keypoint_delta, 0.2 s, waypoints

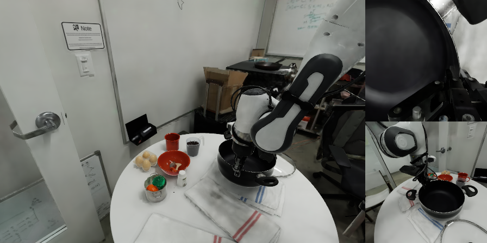R 223 501 528, 2 100 3, -53 4 -85, 4. Camera 627, 1 46 89, 100 -1 0

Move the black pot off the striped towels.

R507481544496500495505499501
